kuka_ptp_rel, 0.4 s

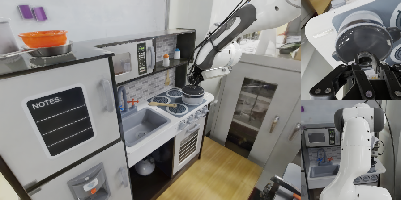R joints -14 28 -7 -110 7 161 -7, 679 -264 95, 39 -15 -91, 36 93 0, 31. Camera 238 455 458, 65 -58 -49, -68 -74 -3

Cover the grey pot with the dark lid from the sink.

PTP_REL {A1 0.23, A2 0.02, A3 -0.23, A4 0.04, A5 -0.20, A6 -0.15, A7 0.19}
GRIP(53.7)
